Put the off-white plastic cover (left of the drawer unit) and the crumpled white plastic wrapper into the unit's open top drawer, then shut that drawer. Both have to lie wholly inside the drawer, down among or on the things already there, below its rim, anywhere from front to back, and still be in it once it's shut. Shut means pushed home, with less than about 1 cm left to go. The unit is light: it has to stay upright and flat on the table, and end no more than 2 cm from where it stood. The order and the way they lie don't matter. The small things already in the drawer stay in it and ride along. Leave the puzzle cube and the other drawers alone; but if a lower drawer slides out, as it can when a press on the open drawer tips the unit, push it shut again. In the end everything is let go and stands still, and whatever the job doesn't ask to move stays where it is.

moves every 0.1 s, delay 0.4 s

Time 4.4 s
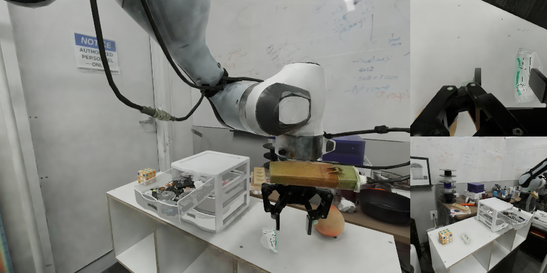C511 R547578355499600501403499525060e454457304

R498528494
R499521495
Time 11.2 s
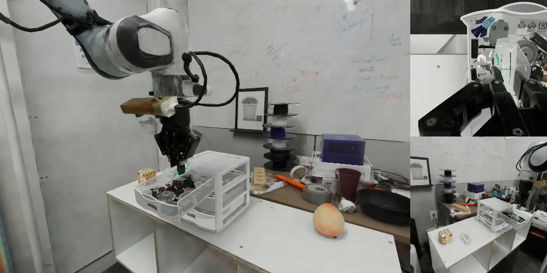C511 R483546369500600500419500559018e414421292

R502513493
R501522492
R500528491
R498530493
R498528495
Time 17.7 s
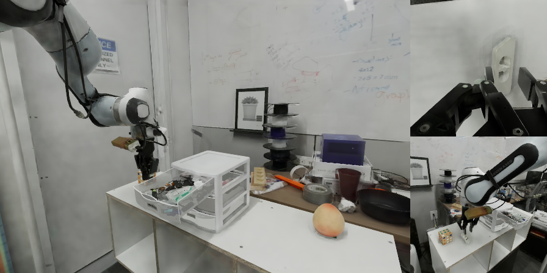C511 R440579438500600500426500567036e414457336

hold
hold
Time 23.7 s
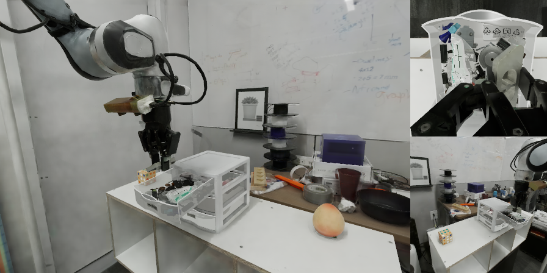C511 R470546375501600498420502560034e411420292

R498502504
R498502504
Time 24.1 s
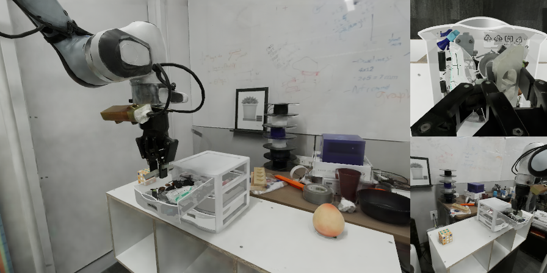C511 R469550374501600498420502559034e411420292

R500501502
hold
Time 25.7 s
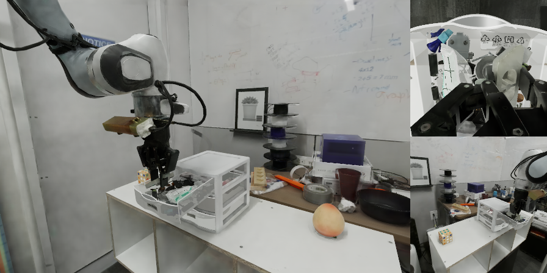C511 R469557375500600500419500559034e414422296

hold
hold
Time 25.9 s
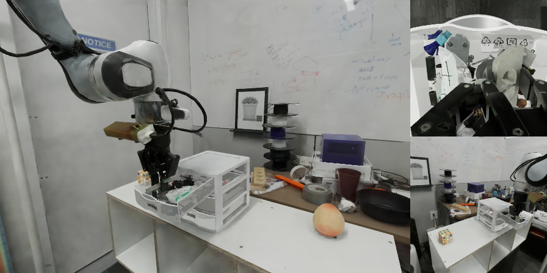C511 R469559375500600500419500559034e415423297

hold
R500500499500500500514
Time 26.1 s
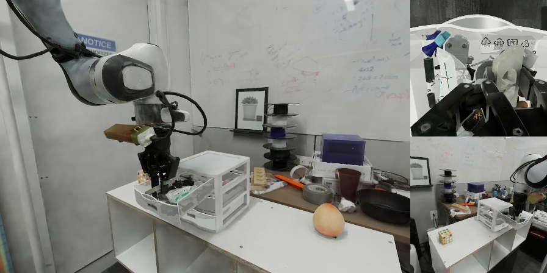C511 R469561375500600500419500559034e415423298

R500500499499500500514
R500500499499500500514
R500500499499500500508
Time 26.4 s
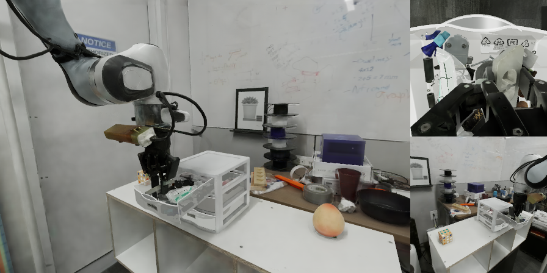C511 R469561375500600500419500559034e415423298

R500489499
R500478499
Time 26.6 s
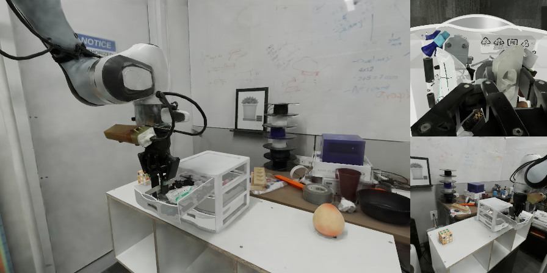C511 R469561375500600500419500559037e415423298

R499465499
R499454498
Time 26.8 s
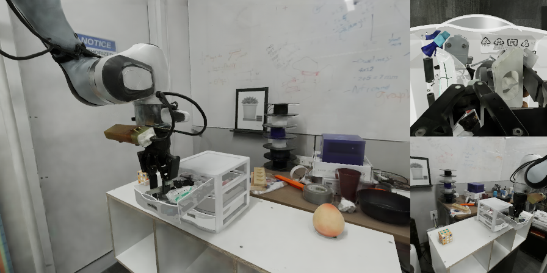C511 R469561375500600500419500559048e415423298

R498455497
R497461496
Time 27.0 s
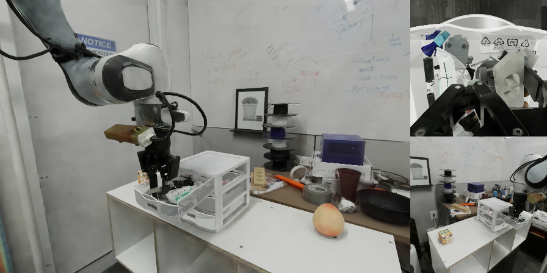C511 R469560375500600500419500559048e415423298

R496475496
R496486496
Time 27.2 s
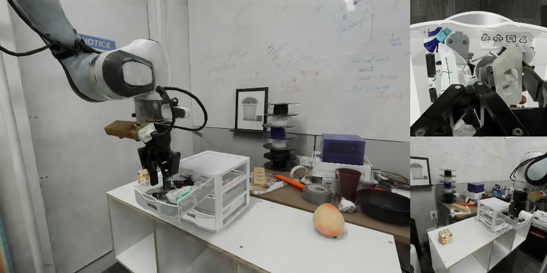C511 R470557376500600501419500559048e414422296

R497493496
R497496496
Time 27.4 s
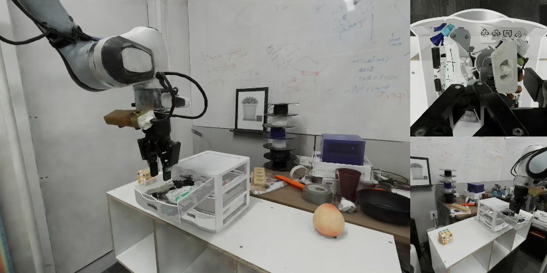C511 R470551376500600501419500559048e412421294

R497496496
R498495497
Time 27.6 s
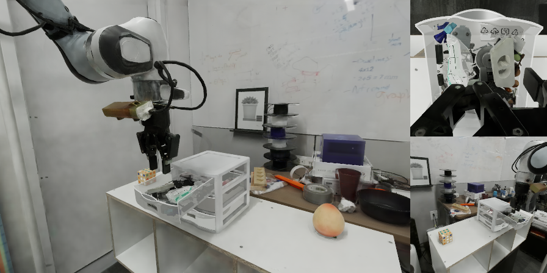C511 R470547376501600501419500559048e411420292

R499495499
R500496500
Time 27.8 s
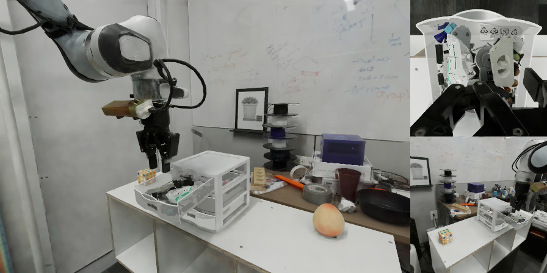C511 R470547376500600501419500559048e411420291

R500498500
hold
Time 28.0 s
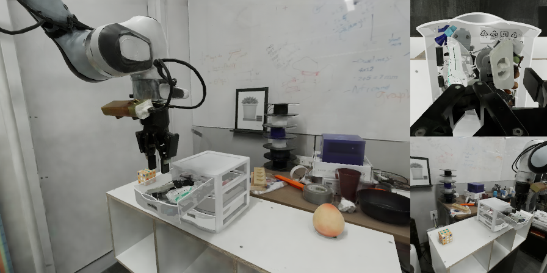C511 R469547375500600500419500559048e411419291

hold
hold
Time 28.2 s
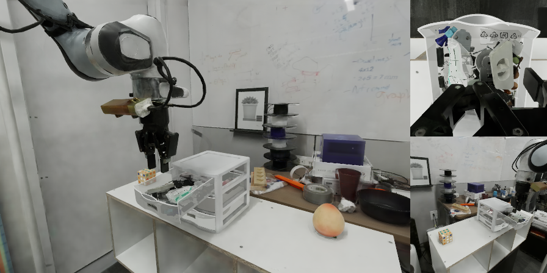C511 R469546375499600500419500559048e411419291

R496501489503501497460
R492501479506501495460
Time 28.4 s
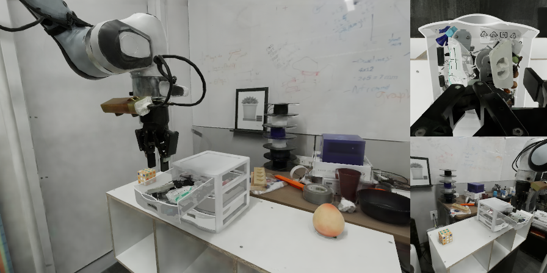C511 R469545375499600500419500559048e410419291

R487501466510501492460
R484500455513501489465
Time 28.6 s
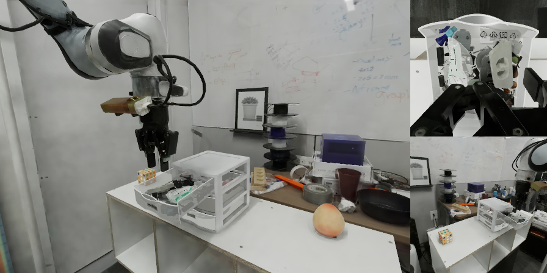C511 R469545375499600500419500559048e410419291

R482498450514501488474
R481502447515501488483
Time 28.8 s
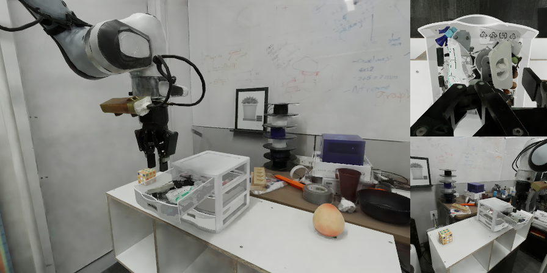C511 R469546374500600500419500559040e410419290

R481507447515501488493
R482511448514501488500
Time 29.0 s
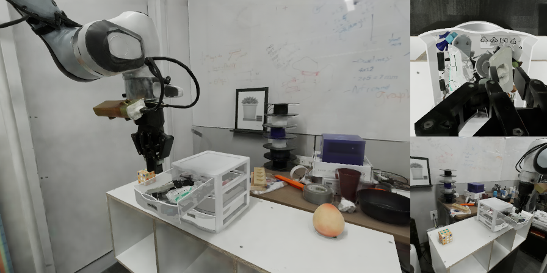C511 R467546371503600504419500559021e407417287

R487523457511500490500
R491532467509500492500
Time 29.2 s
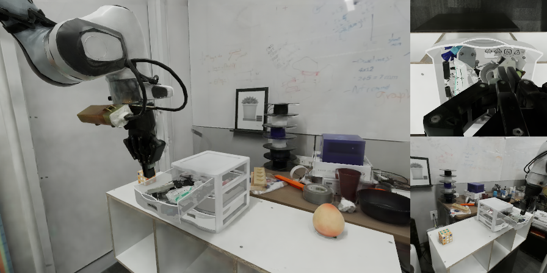C511 R465547365508599511420500560004e404415280

R497530479506500494500
R505530492504500496500
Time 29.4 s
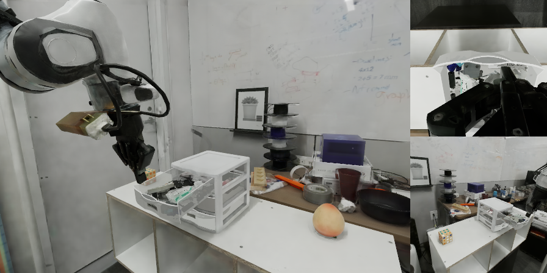C511 R462548359513598517420500561000e400414274

R513531503502500497500
R518525512
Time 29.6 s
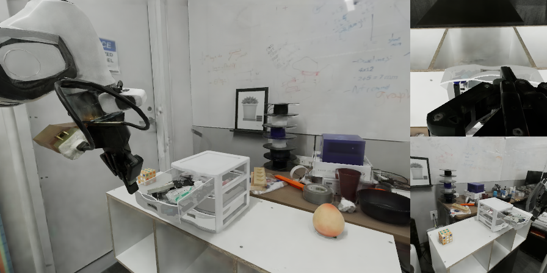C511 R460551353517596523421500561000e398414271

R522519517
R525512521
